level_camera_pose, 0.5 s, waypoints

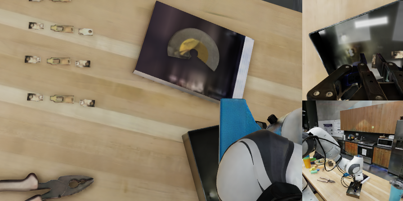R 335 676 95, -2 100 -6, 10 6 99, 22. Camera 695, 25 92 29, 96 -26 0
R584669274498600494510506599022

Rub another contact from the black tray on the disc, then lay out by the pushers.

R586668276501600495510505599023
